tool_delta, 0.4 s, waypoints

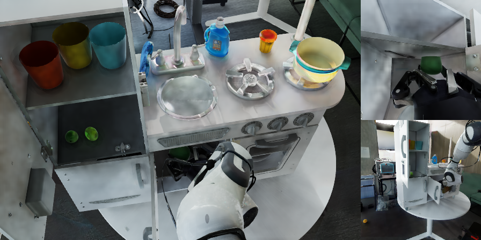R -9 963 583, -49 38 78, -85 -2 -52, 67. Camera 1200, 0 81 59, 100 1 0

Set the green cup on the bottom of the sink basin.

R501519389491510493460
